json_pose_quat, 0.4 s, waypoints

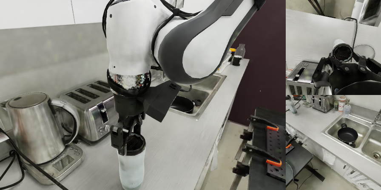R 491 350 200, 1 0 -100, -14 99 -1, 78. Camera 284 617 526, 48 -75 -46, -84 -54 2
{"arm": {"position": [0.491, 0.350, 0.200], "rotation": [0.003, -0.071, 0.997, -0.002], "gripper": 0.078}}

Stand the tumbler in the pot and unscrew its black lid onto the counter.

{"arm": {"position": [0.482, 0.272, 0.227], "rotation": [-0.001, -0.047, 0.999, 0.001], "gripper": 0.037}}
